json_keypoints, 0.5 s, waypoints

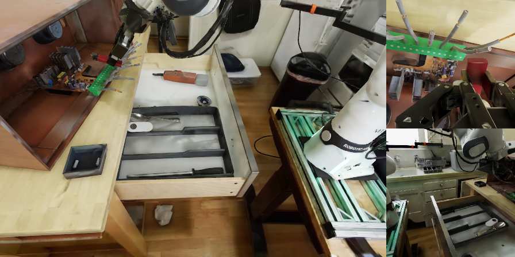R 711 -108 143, 59 11 -80, -17 99 1, 23. Camera 494 381 414, -3 -67 -74, -100 -2 6
{"arm": {"points": [639.6, -120.8, 238.5, 714.5, -128.9, 142.7, 707.2, -86.7, 143.0]}}

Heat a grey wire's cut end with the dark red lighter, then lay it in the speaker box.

{"arm": {"points": [684.5, 18.1, 211.7, 769.7, 4.0, 127.8, 770.6, 24.0, 127.8]}}
